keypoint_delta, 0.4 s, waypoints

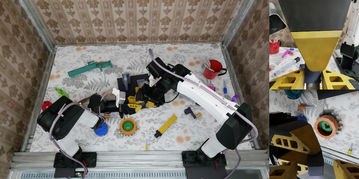R 19 753 364, -55 83 -11, 83 55 -6, 44. L 2 768 367, 99 -12 2, 0 -11 -99, 18. Camera 965, -2 87 50, 100 2 0

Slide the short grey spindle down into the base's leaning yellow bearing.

R500500500537524497463476503 L500498500499500516500496481
